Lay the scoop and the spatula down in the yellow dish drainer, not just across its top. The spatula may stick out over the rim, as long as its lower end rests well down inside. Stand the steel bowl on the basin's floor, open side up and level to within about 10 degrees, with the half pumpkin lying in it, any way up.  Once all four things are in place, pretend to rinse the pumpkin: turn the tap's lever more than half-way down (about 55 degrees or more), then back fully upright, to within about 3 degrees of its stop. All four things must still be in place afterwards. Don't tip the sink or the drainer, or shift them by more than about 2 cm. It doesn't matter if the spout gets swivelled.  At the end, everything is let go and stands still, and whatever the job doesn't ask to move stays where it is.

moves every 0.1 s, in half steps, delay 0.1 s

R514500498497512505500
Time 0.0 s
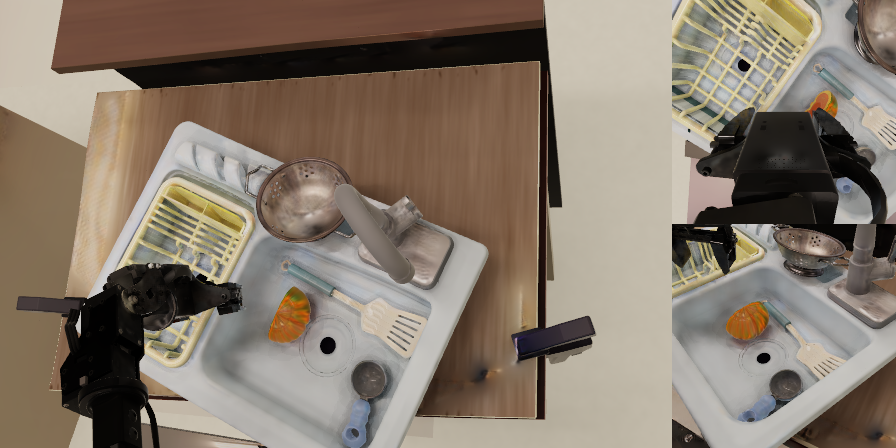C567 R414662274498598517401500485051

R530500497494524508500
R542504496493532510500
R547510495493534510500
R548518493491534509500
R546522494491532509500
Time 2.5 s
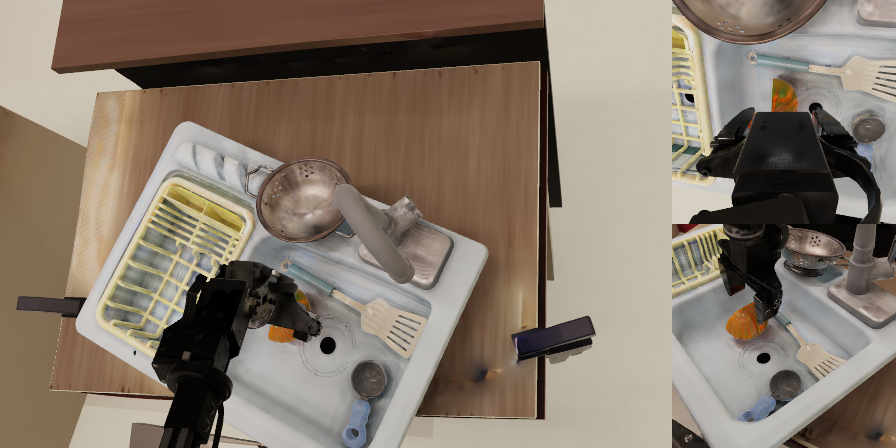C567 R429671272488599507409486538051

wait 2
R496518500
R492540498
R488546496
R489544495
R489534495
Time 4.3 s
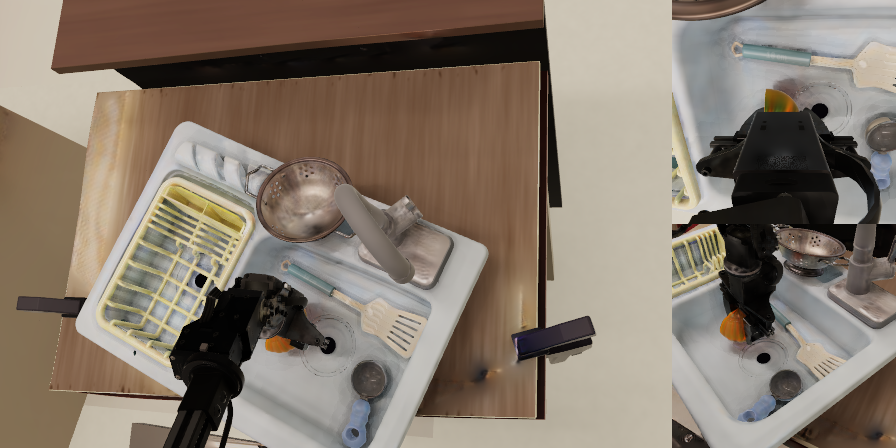C567 R427677269486599501410487541028

R507434508507500499490
R506472510510502498490
R504492504
R505492503
R504494502
R505494503
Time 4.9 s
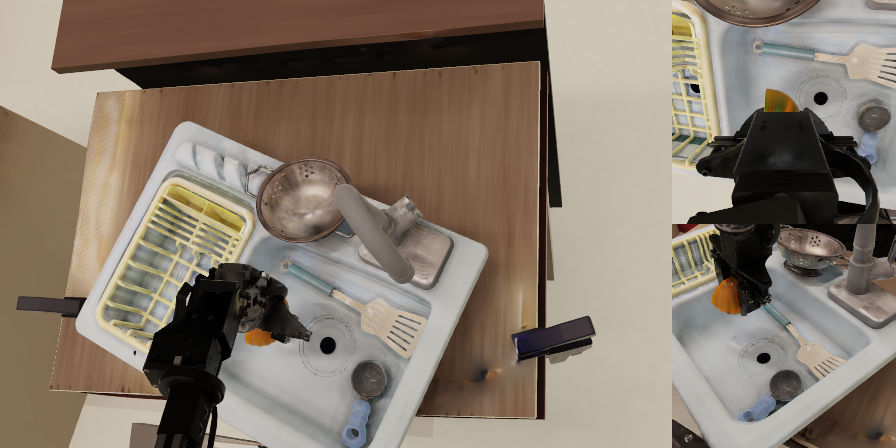C567 R427669270486599504409485539028

R504496502
R502496501
hold
hold
hold
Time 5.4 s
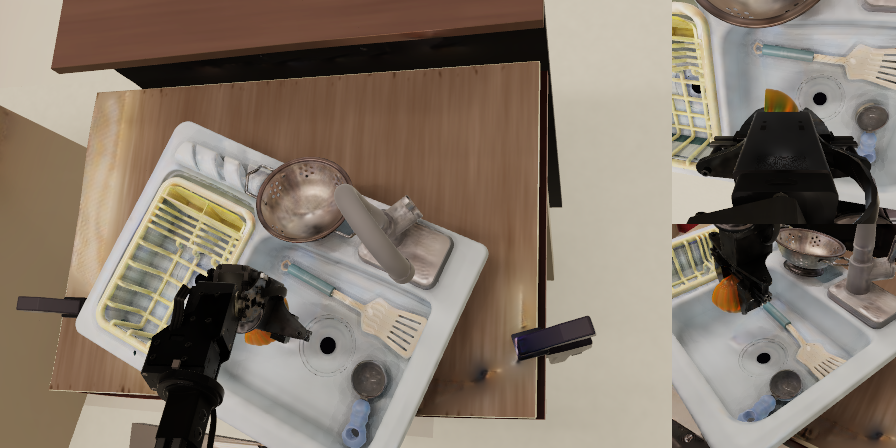C567 R427668270486599505409485539028

hold
R505466507498500499490
R509436513
R518426549502500496490
R524430577
R524454581499500497490
R522480572495500497490
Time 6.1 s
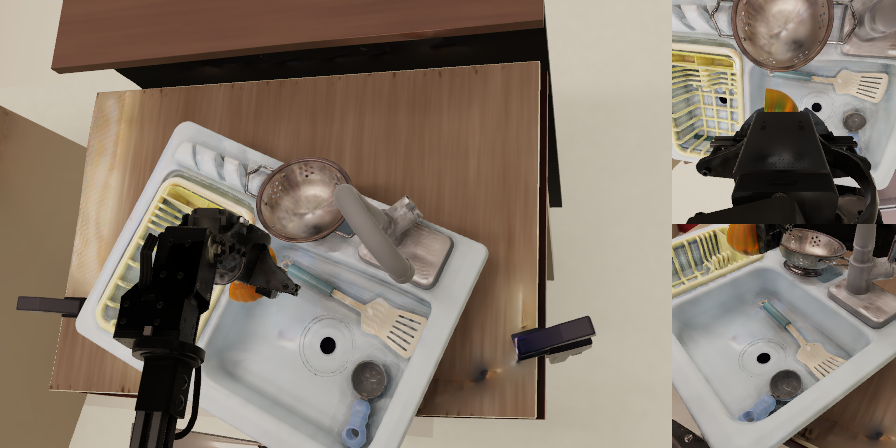C567 R432651282489599507409487540028

R520486566494498499490
R512494542
R512522539496498498490
R512542548495496497490
R514548552495496497490
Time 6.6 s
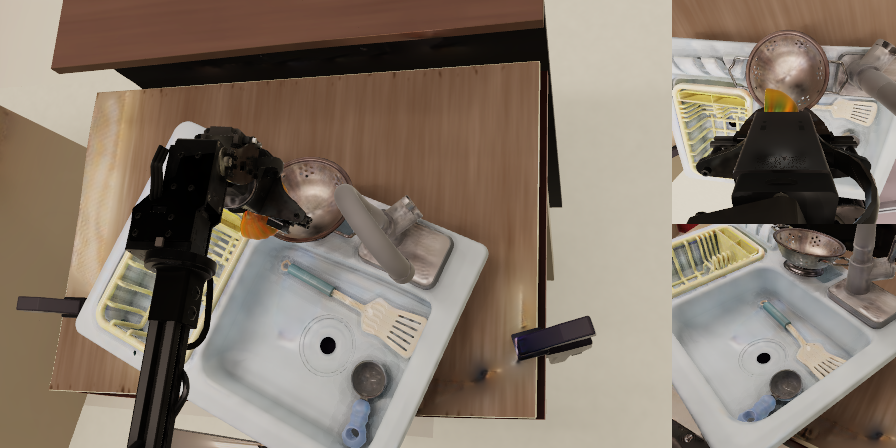C567 R435651294490599504409489541028

R509550531
R504548511
R499542502
R498538499494496499490
R498534499494496499490
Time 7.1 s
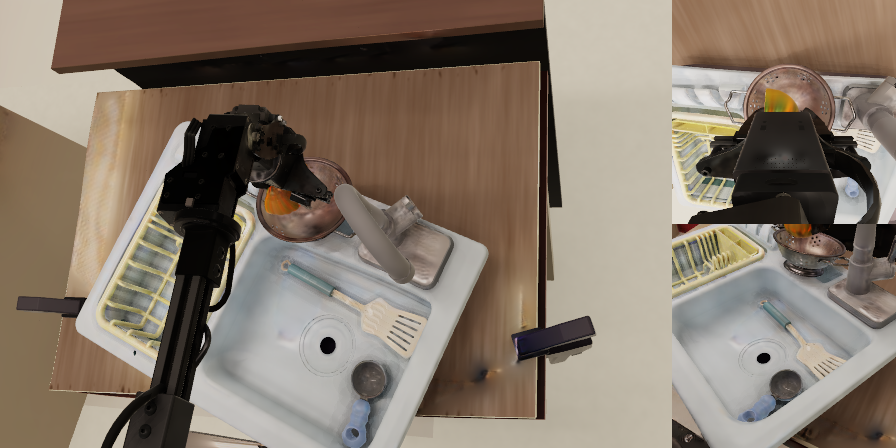C567 R437658300491600505409490541028

R498530499
R496526498
R496526498
R496526498
R496526498
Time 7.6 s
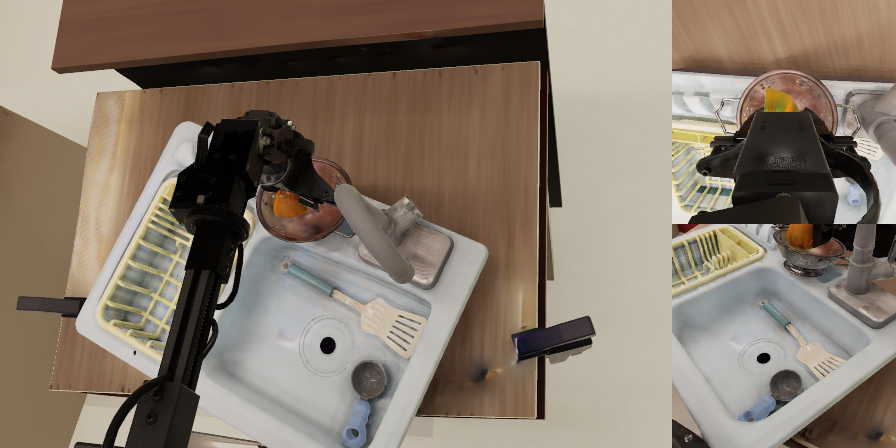C567 R437663300492600505410491542028

R495520497496496500490
R495514497496496500514
R496512496496496500513
R497510496496496500511
R496512498
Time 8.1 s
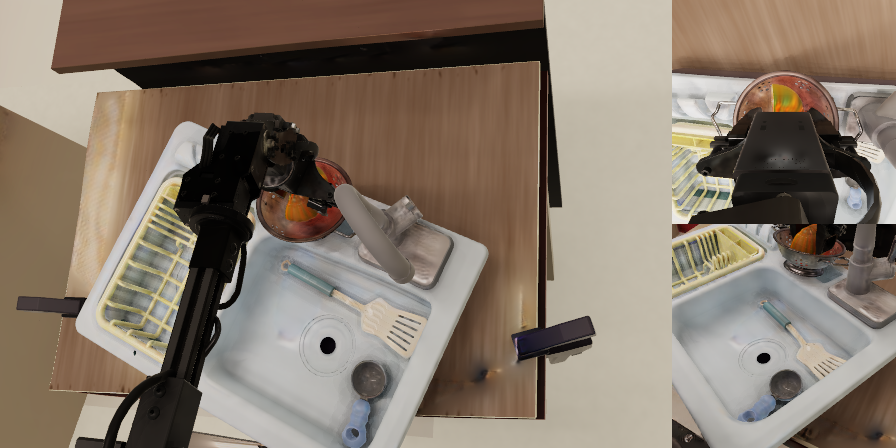C567 R437664300492600505410491542040

R495512497
R497508496
R501504498
hold
hold
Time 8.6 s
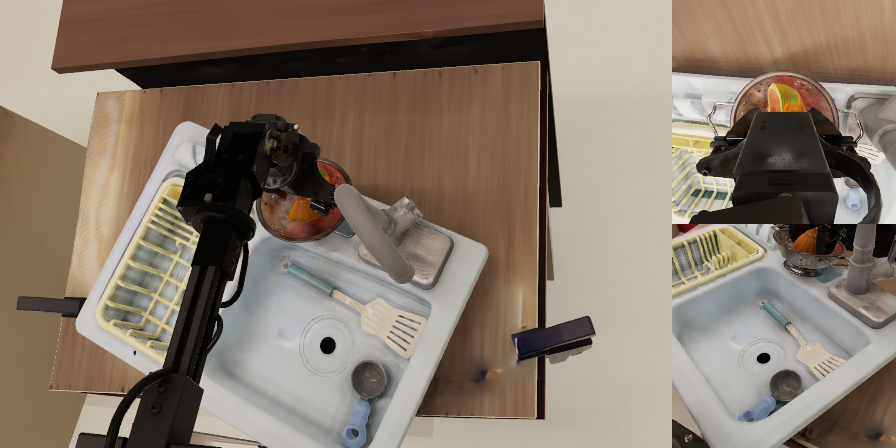C567 R437665300492600503409492541040

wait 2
R501470498498500495500
R503440495494498490500
R505428469491496482500
R503428445491496478500
R501454431494498481489
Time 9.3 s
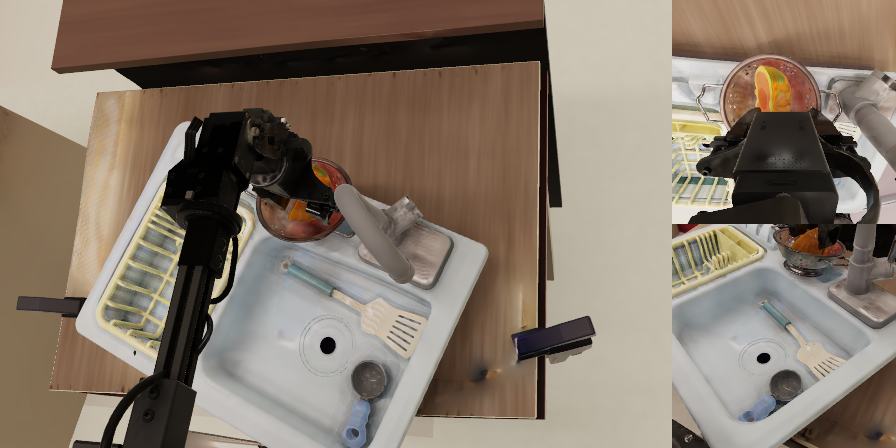C567 R439656294504600492407507537040

R502480429496498487489
R502498429494498490493
R503502432495500488500
R502506429496500487500
R502510434495500488500
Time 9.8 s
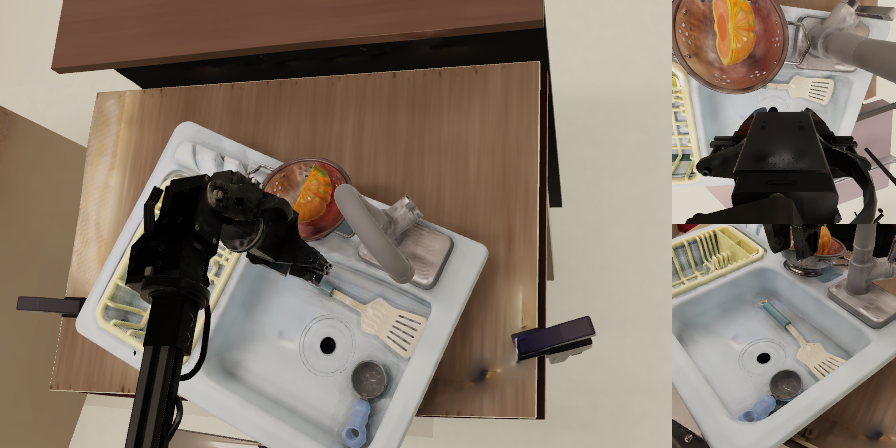C567 R441656276516598485408520534030

R502514434495498488500
R504520435496498487500
R502520438497498487500
R503526441496498489500
R504530444495498488500
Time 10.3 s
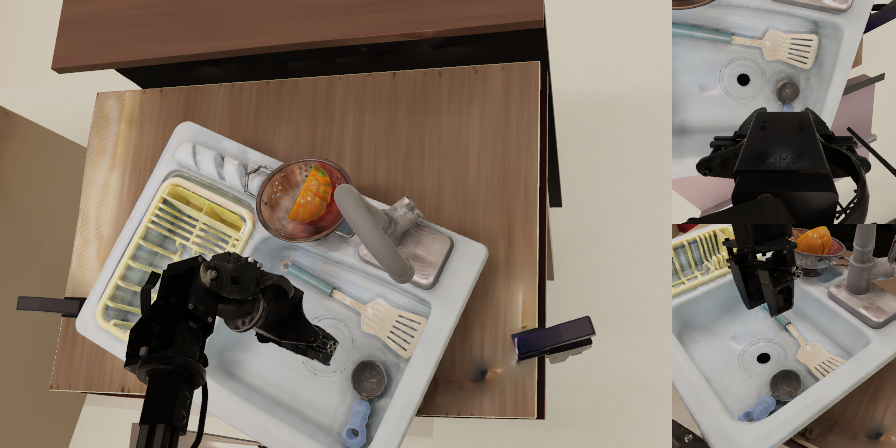C567 R442662259527594477410533529030

R504530448495500488500
R500518469499500493500
R502520483500500496500
R505526489501500494500
R505526489498500495500
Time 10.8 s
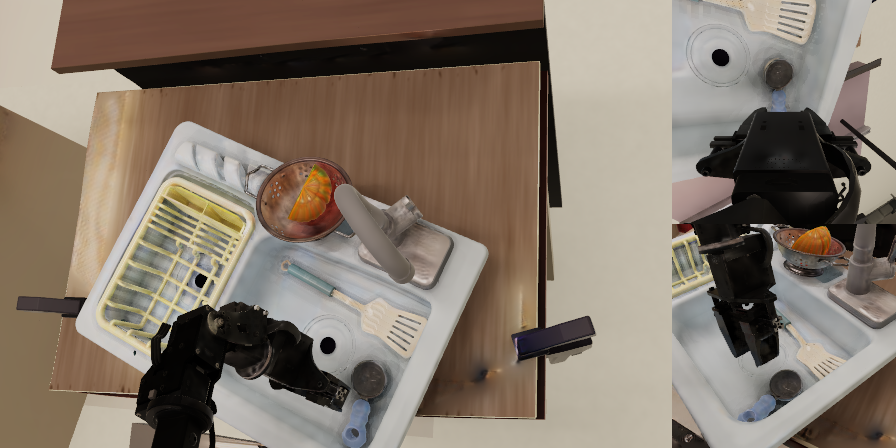C567 R443668251533591474412540527030

R503522490498500495500
R502518492
R501516494497500496500
R503514495
R502514496500502496500
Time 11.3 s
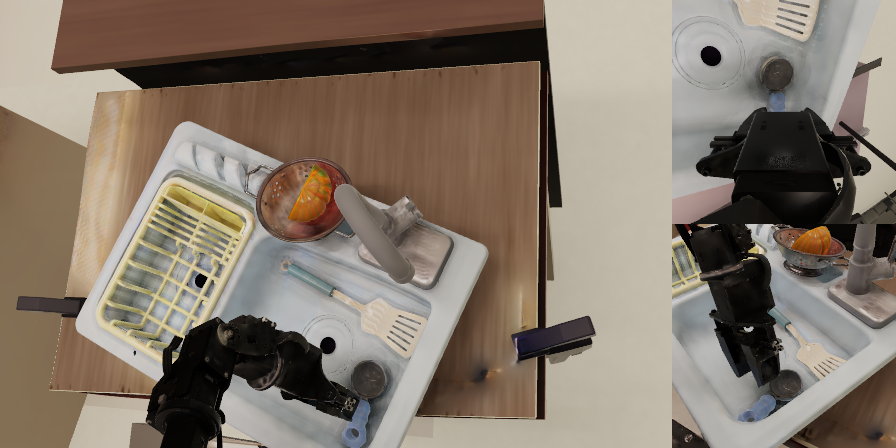C567 R444673249536589473413543525030

R503514495
R500512496499500497500
R499506497
hold
hold
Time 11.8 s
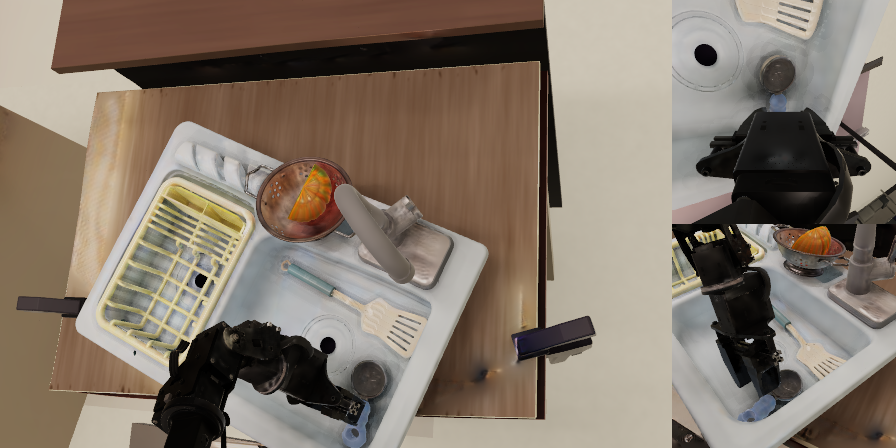C567 R444675248537589472414544525030

hold
R503516499
R509528496
R511532492
R511530492
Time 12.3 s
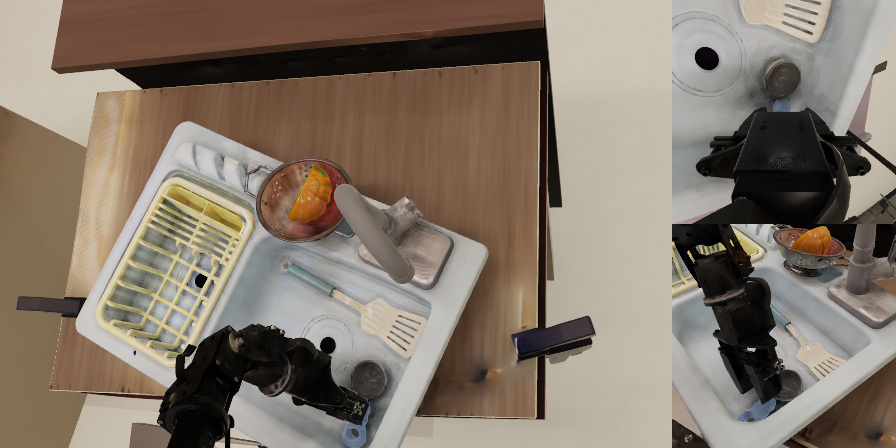C567 R445679248538589474413544523030

R508522493
R508516493
R506510496498504499490
R504504497498504499490
R503502499500504500494
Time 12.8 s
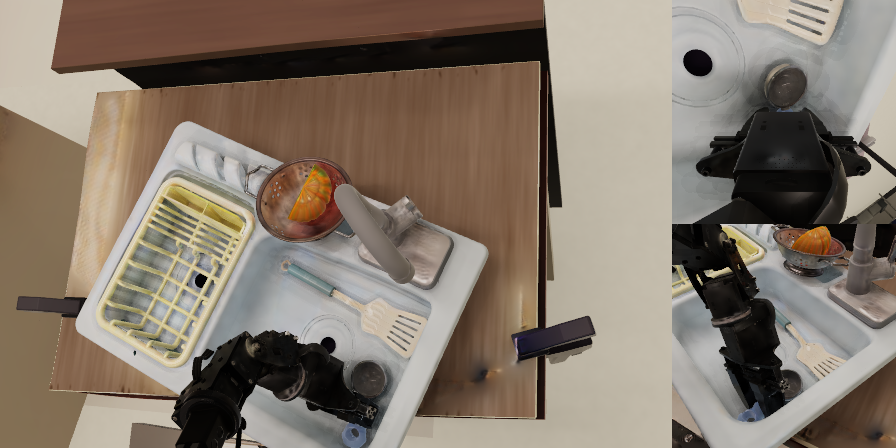C567 R446683247538588473414545523021

R502504501
R502504501503504499479
R503500499501502498479
R503500499500502500482
R503500499500502500482
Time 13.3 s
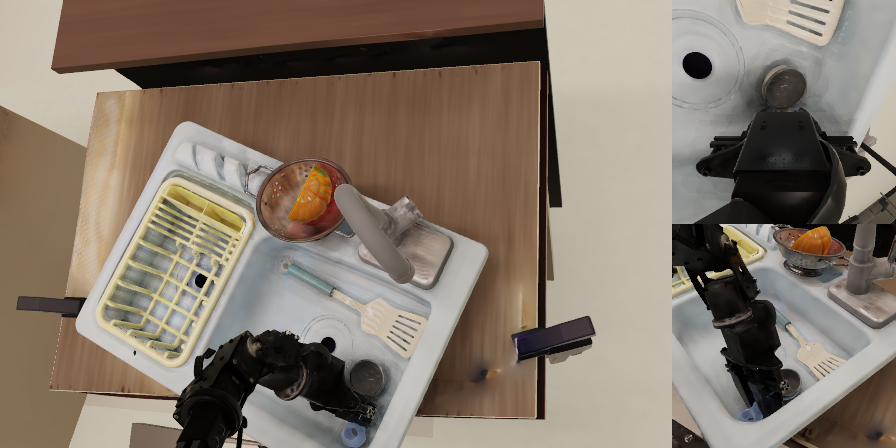C567 R446683248538588473414545524018

R501500498500502500482
R496480503
R493460505
R487438509
R482420513
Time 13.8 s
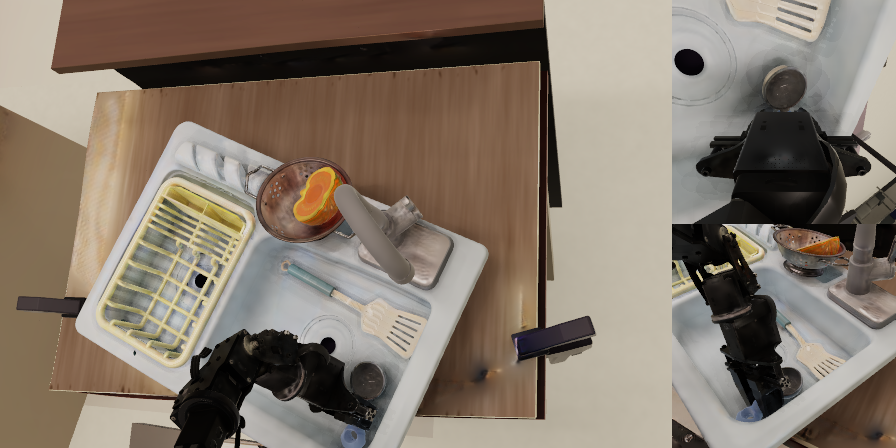C567 R447678247540586469416548525018

R484448514505498503490
R490482511507496504490
R494494504
R494494504
R494496504
R494496504
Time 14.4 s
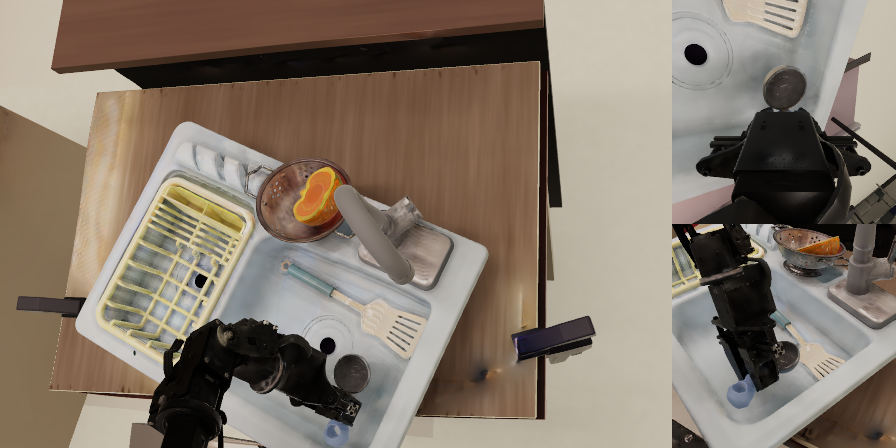C567 R445672248540587471416547525018

R496496503
hold
hold
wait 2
R478480513505504507490
R458460526512508517490
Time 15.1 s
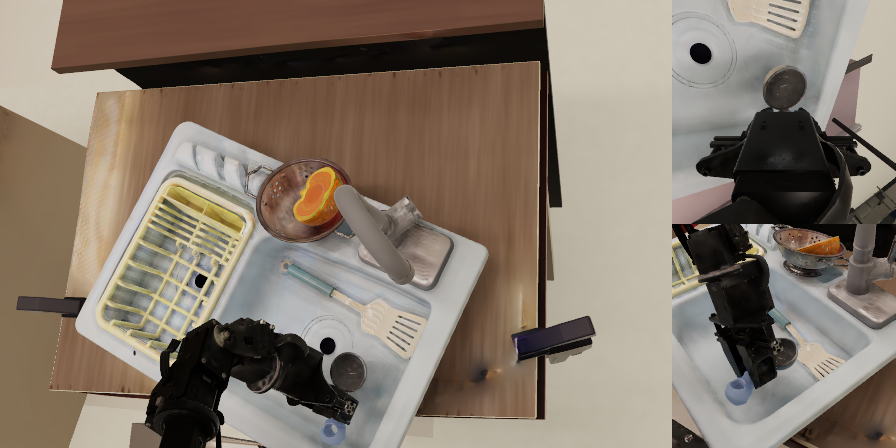C567 R443670249537588471414545526018

R445466537516510517490
R441480537514510516490
R437488536511508514490
R461492525507506508490
R461498525504506509490
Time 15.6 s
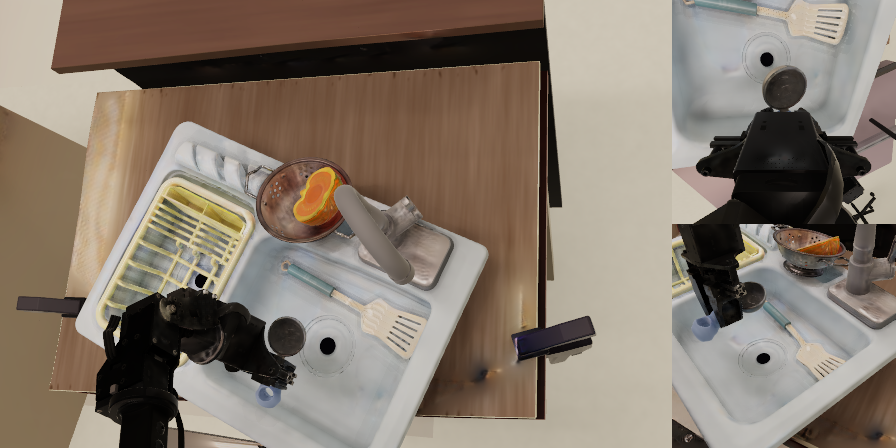C567 R430663258522596483410527535018

R448496532507512513490
R436496537508510515490
R459500524504506509490
R460502527504506509490
R447500534507512513490
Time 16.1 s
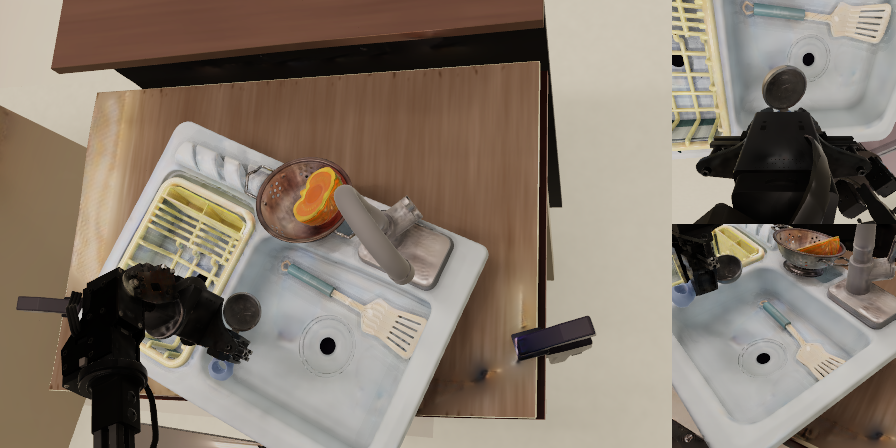C567 R418661264510599486411515543018

R436500539508512515490
R458504526504506509490
R458508526504506509490
R444510535506512514490
R436512539507512517490
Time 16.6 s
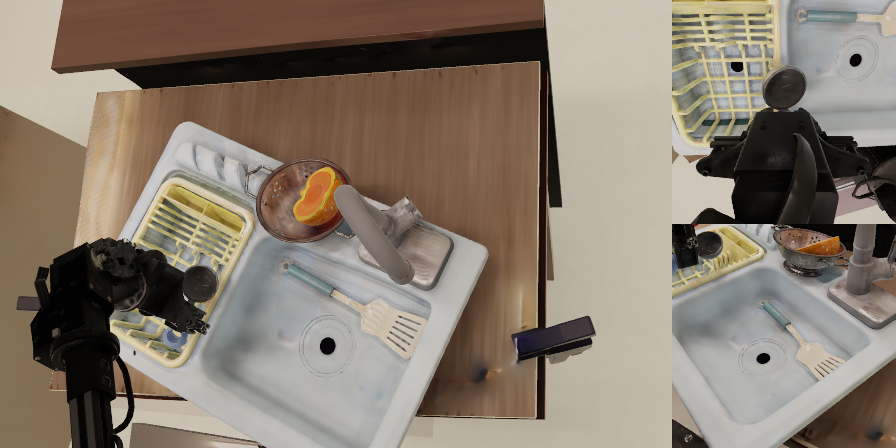C567 R404660273497600494413500549018

R461512525504508511490
R466530519503508513490
R459548524506514519490
R458554521506514519490
R479536510501508507490
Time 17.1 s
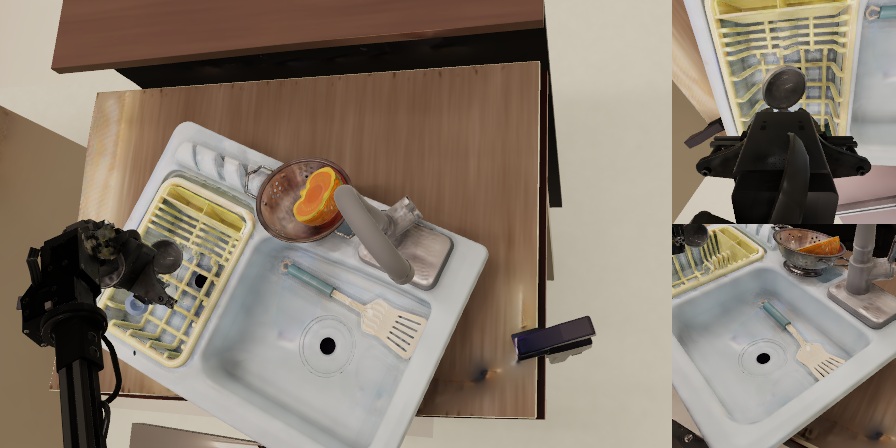C567 R392665281479598505419480554018

R494540499498506504490
R496546500499508506490
R497548496497508505490
R499540497497506505490
R502534496498504504490
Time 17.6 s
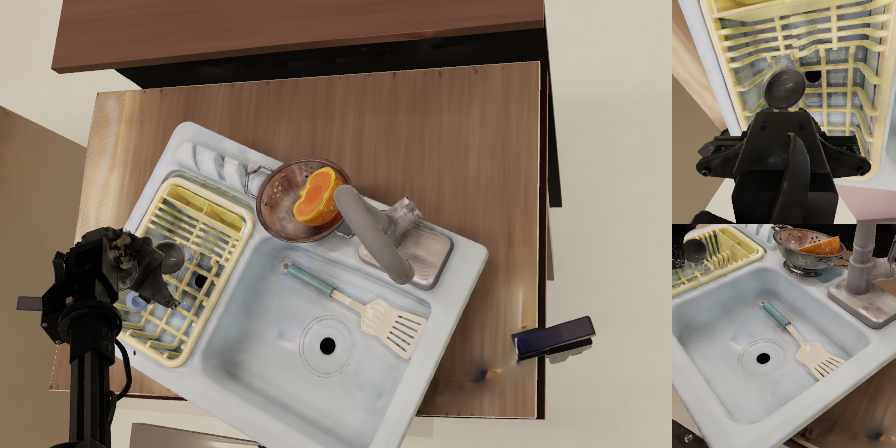C567 R389672282472596507423473558018

R503530499499504502490
R504528497499502502490
R504526497499504502490
R504526497497504501490
R504528497497502501490
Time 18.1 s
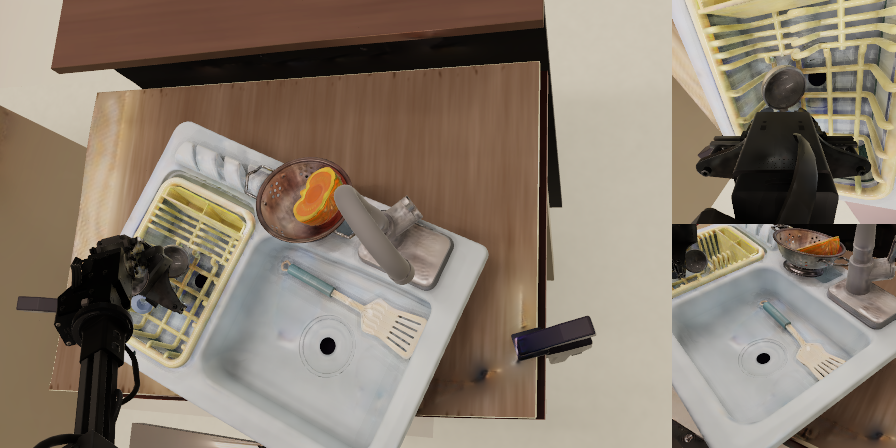C567 R388676282469595509425470558018

R505522498
R506516496496504500514
R505512498496504498509
R507512499496502498507
R507512499
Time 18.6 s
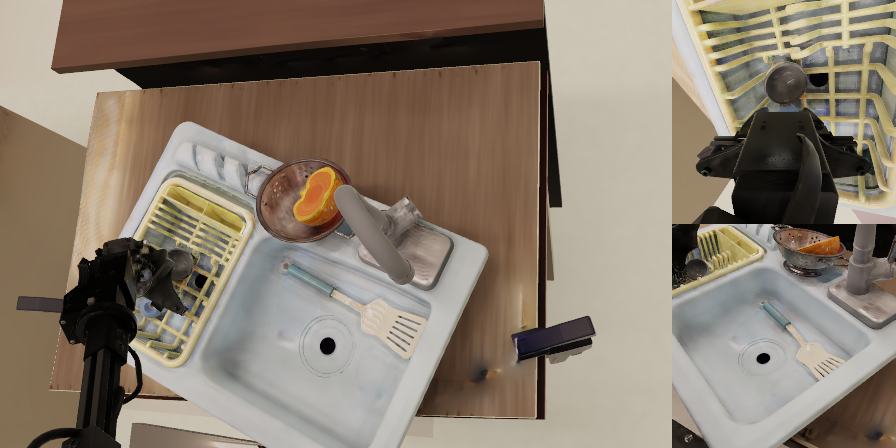C567 R387678281467594509425469559026

R508512497
R505508498
R504504500
R502504501
hold
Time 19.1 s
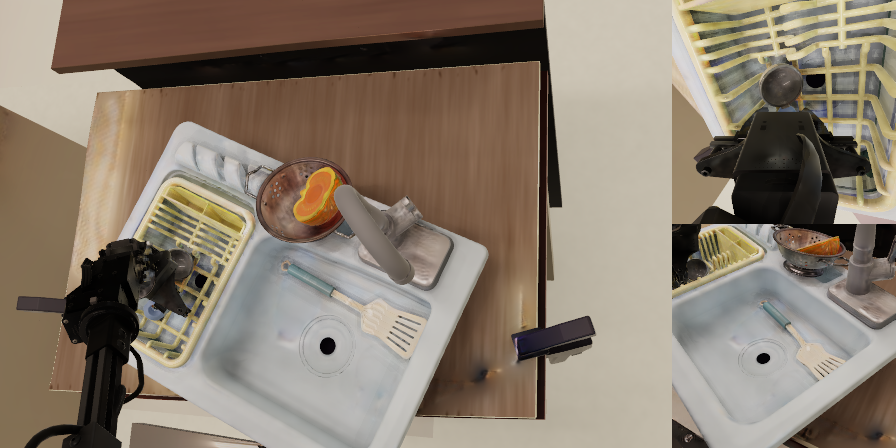C567 R388679281468594508425470559026

hold
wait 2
R504480500504486496500
R507460499511472492500
R509450500514466489500
R509444500514466489500
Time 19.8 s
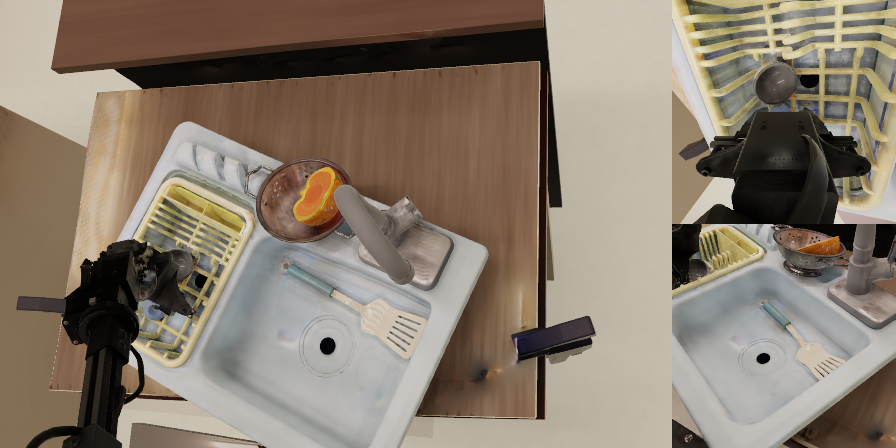C567 R390677279473596505416474548026

R508446502513466491500
R513450502513464491500
R519458503513464491509
R521462502513466491509
R531468500512468490506
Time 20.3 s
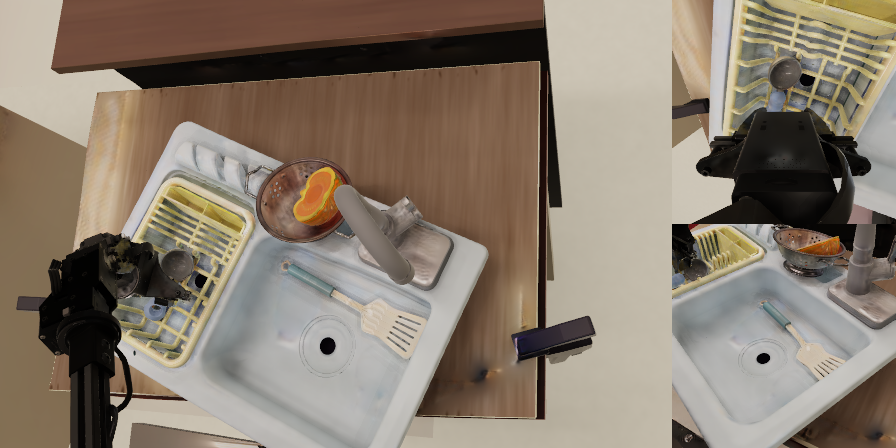C567 R394668279479598505404479516034

R538474501512466490500
R545482500512466490510
R550490498510468489510
R551494496508468488506
R552500495506468487500
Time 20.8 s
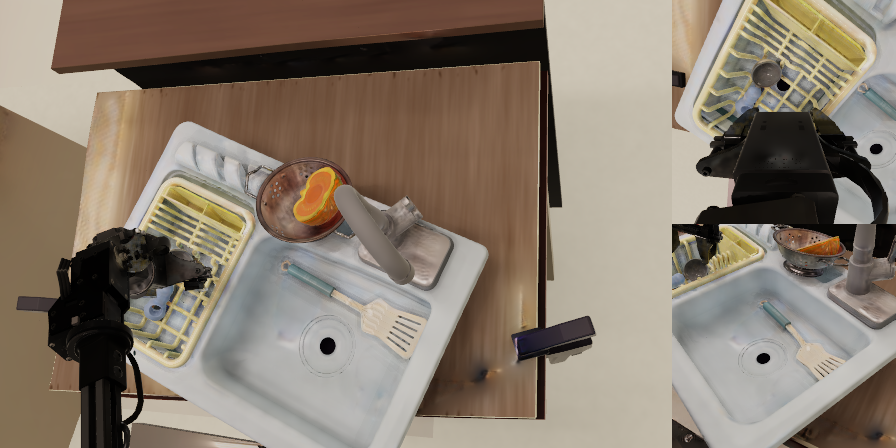C567 R405665280485598509403487482045

R550500494506468487506
R550504494506468487506
R549506496506468487500
R551506496506468487500
R549508496505468489500
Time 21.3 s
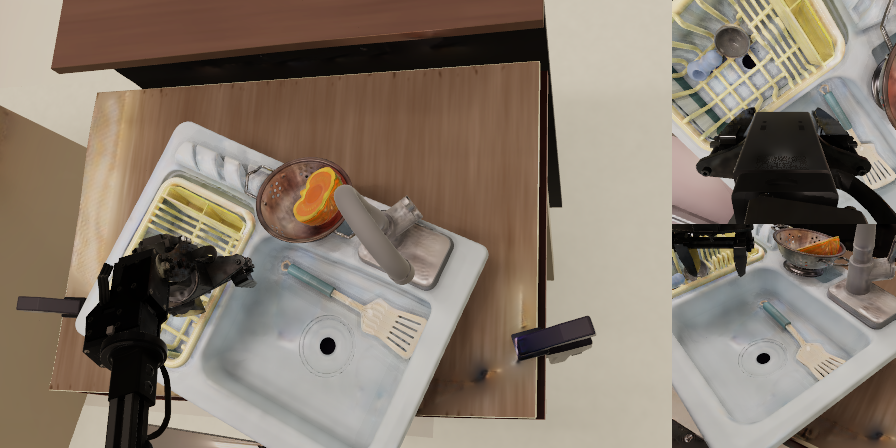C567 R417667278493599508413498451050

R549508496506468487500
R549510496504468487500
R548510497504468488500
R530504499502482492500
R525508499502484492500
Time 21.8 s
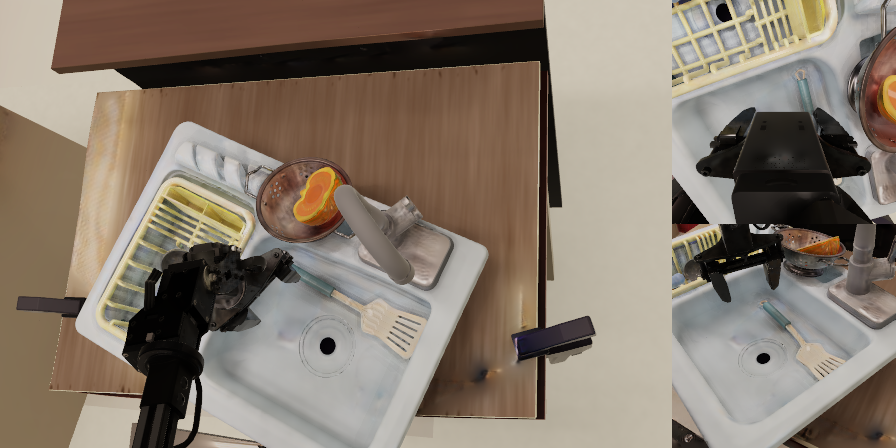C567 R428670277499600509429506430050

R523512498503478490500
R524514496502480492500
R514506498500490496500
R509506500500492496500
R506510501501488494500
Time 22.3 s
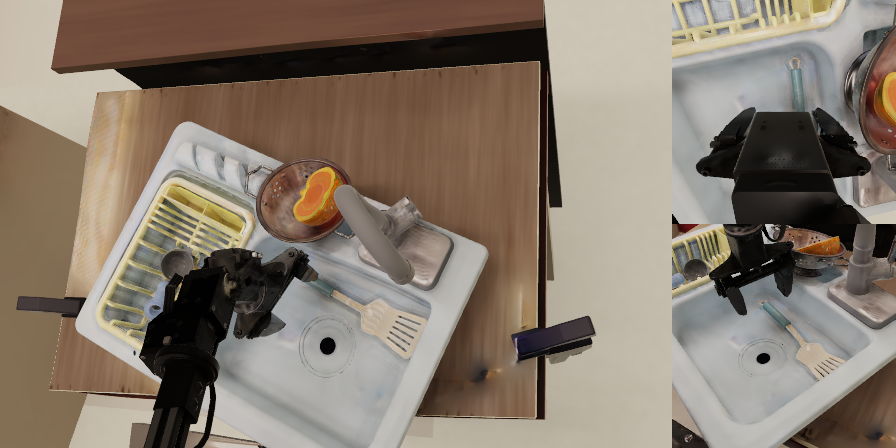C567 R432673277502599511440510421050

R506514501501488494500
R504514500501488494500
R504514500498488495500
R504514500498488495500
R502510501500492496500
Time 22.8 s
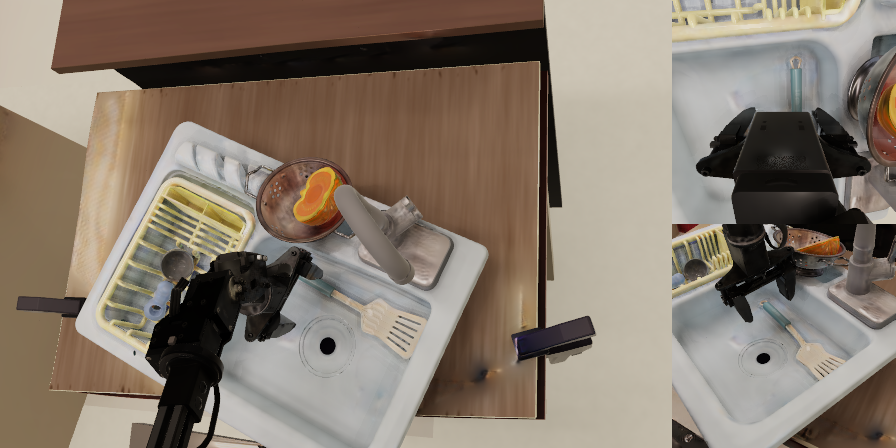C567 R433676278505599513448513416050

hold
hold
hold
R502514501
R504528500
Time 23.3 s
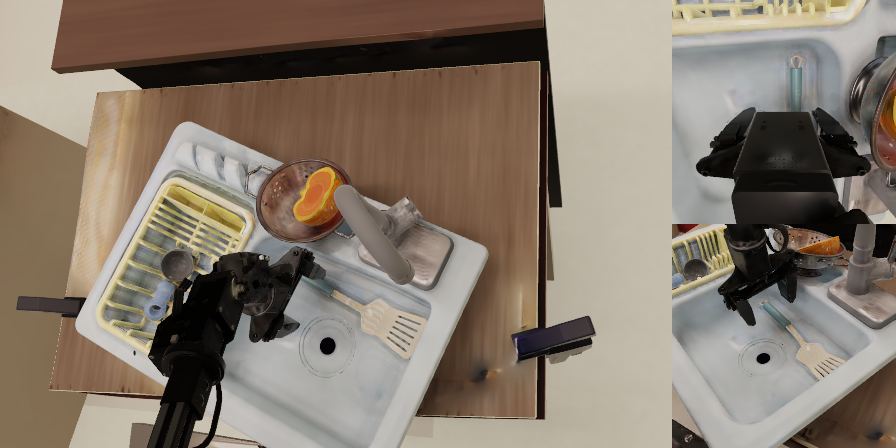C567 R433677278505599514449515415050

R504534497
R503530499
R503524499
R503518499
R502512496492500503484
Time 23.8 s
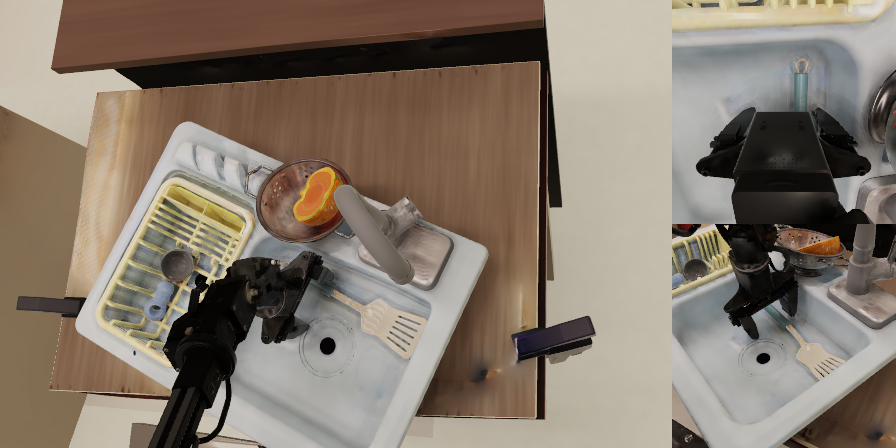C567 R433684278506599513450514414050

R500506496486500506484
R499504497485500508475
R497506496484502510483
R499502502490504506472
R502500505498502504479
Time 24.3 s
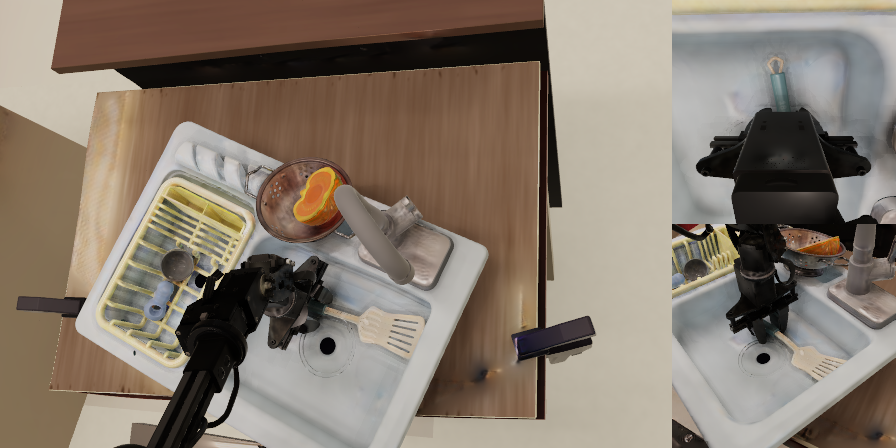C567 R433686276501600501452502412011

R501500503499502502489
R501498503500502500489
R501498503500502500489
R500478504
R501458503
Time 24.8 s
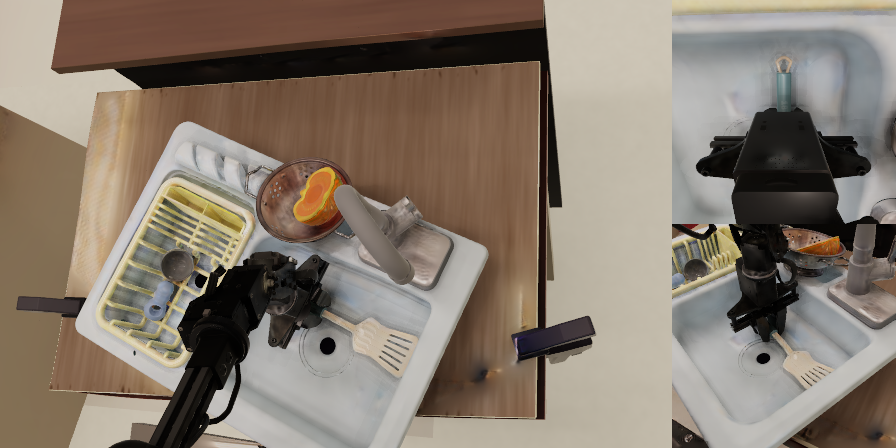C567 R433686275501600499452499412011

R500432504
R499412506506502501490
R500440509508502502490
R501476507507502499490
R501492503
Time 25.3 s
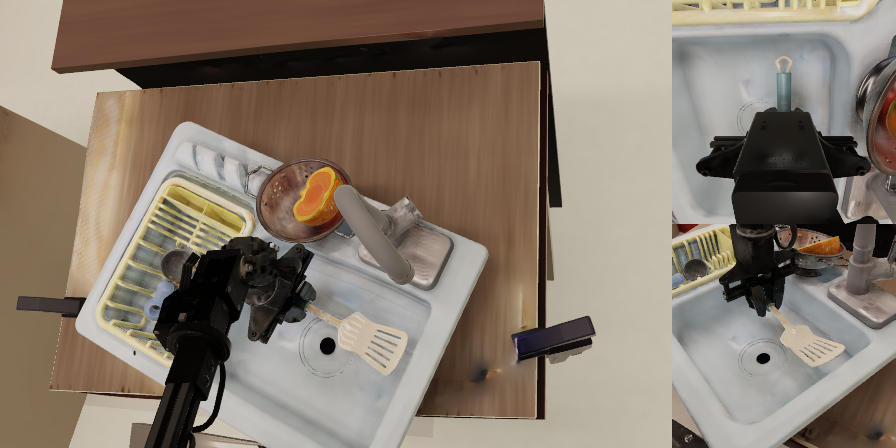C567 R433674275500600498452498412011

R499492502
R499492502
R499494502
R499494502
R499494502
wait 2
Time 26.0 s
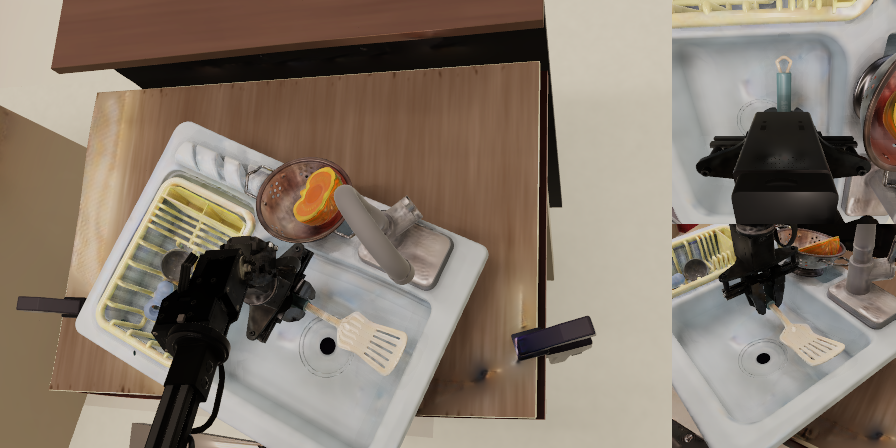C567 R433673276500600499451499413011

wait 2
R497468501500504500490
R495436502503508499490
R487430509510520498490
R481440511512530495490
R477458511510530494490
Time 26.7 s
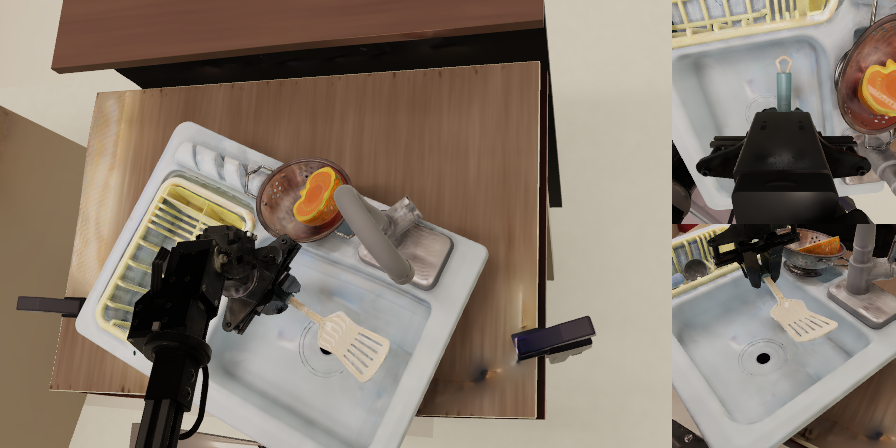C567 R432661277501600502436502423011

R475468510512530495490
R475474510512530495490
R476476508511530496490
R476480508513530497490
R478482509513530497490
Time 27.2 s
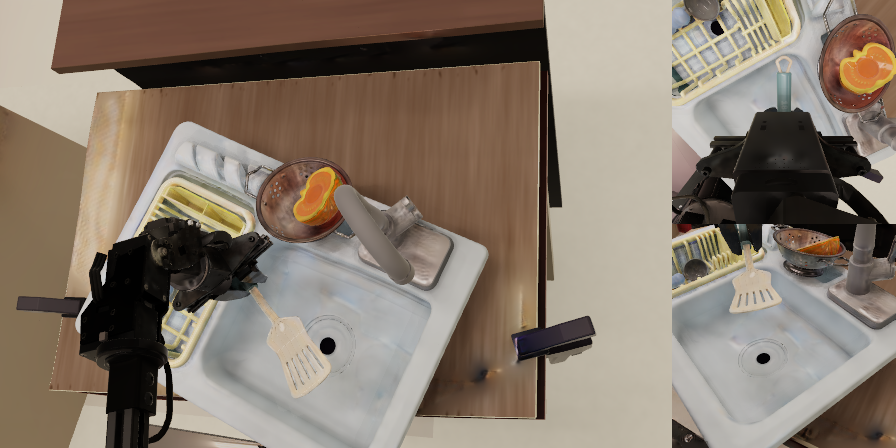C567 R426655279507599510415511448011

R475482510513530497490
R475480510513530497490
R475482510512528499490
R475484510512530499490
R475484510512530499490
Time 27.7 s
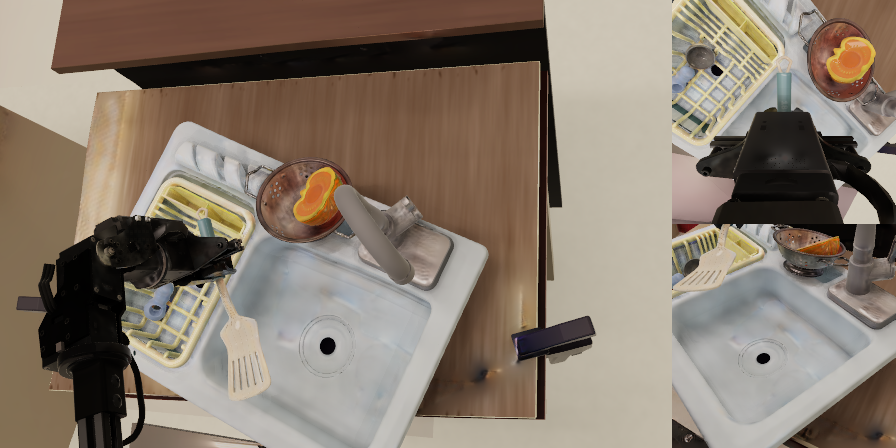C567 R421649281513597519404516479011

R475486510513530500490
R476488512513528500490
R476486512513528500490
R475490514513530502490
R475494514513530502490
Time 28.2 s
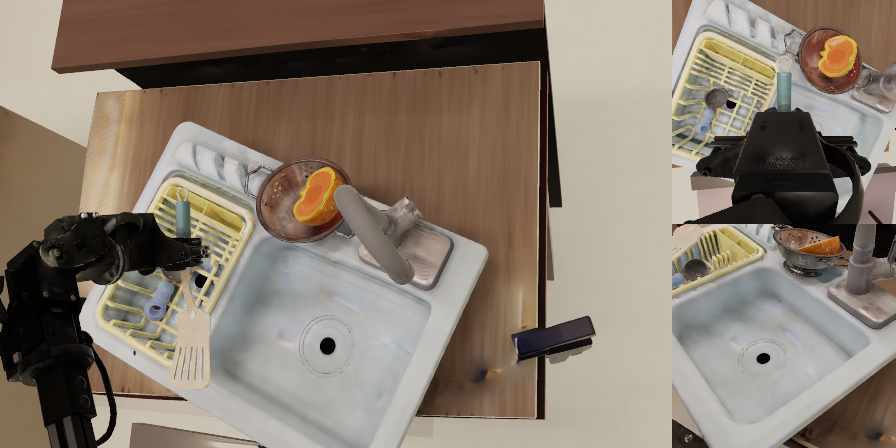C567 R415644284517594528402514513011

R477494515514528503490
R476496517514528503490
R477500520514530503490
R478506522514528503490
R479532523514526503490
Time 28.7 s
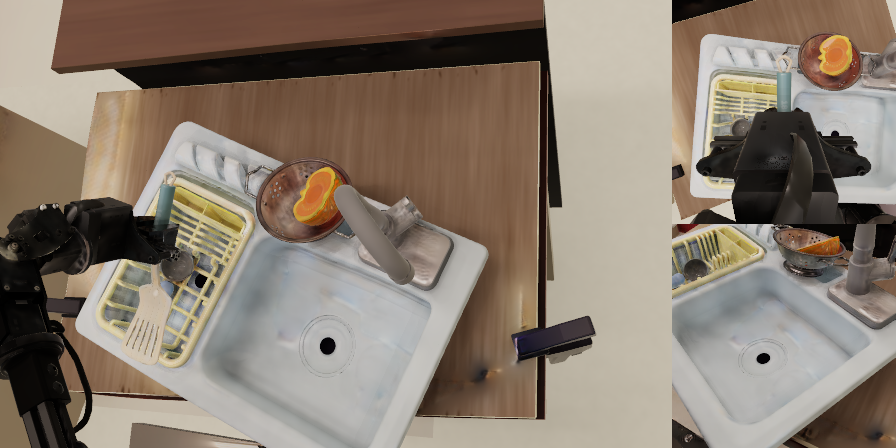C567 R411642288523591535410506544011

R478554525514526503490
R484574514506514501490
R492586503
R498582499496500496490
R499556497
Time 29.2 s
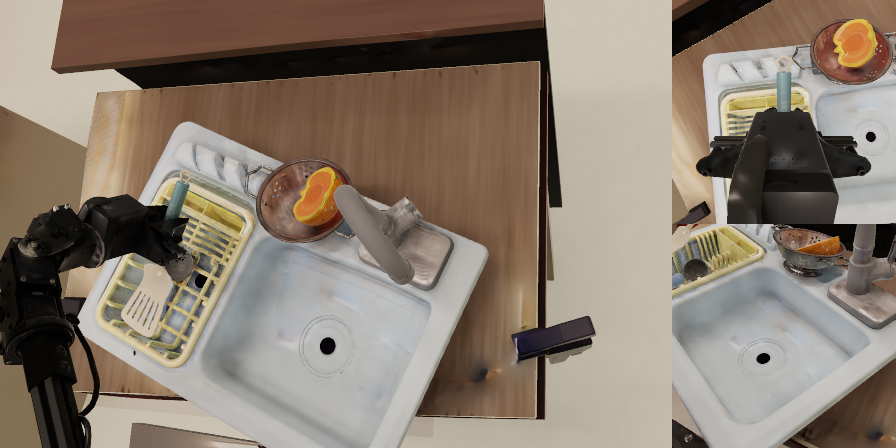C567 R408655293525588540417498556011

R497546496
R497544496
R498546495
R500540496
R499534497
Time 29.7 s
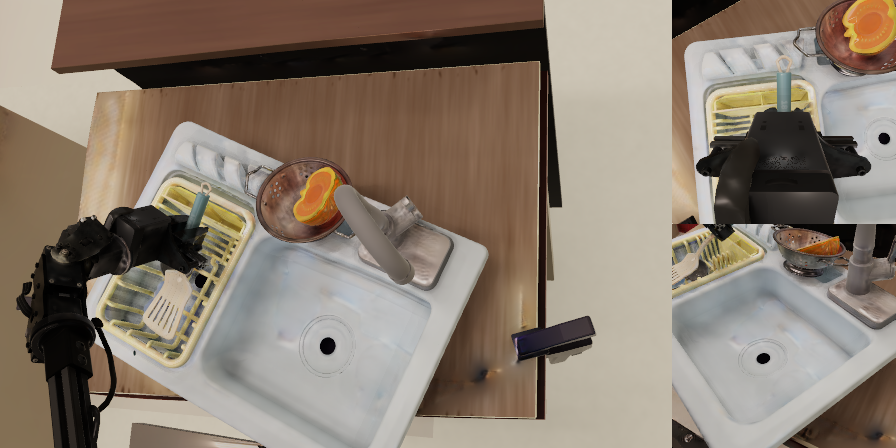C567 R407663293526588539417499556011

R499528497
R500528496
R500526496
R500526496
R497526496
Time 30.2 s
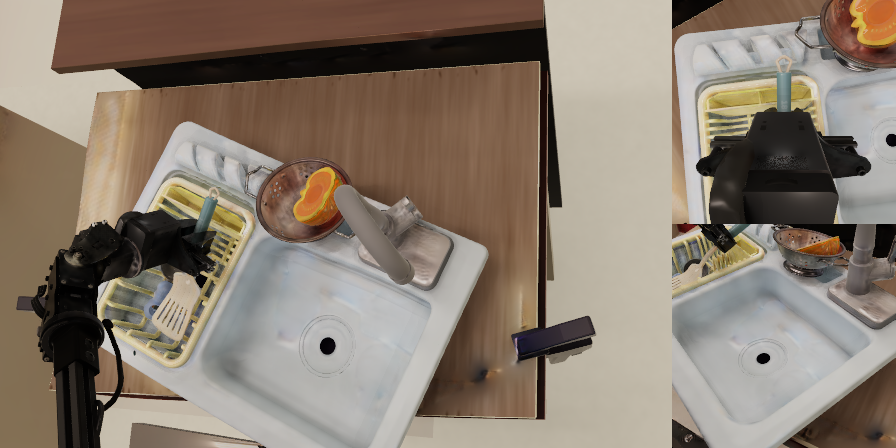C567 R407667293526588540417499556011

R500520496496498498515
R500514496496498498515
R499512497498498499512
R500512496
R500512496
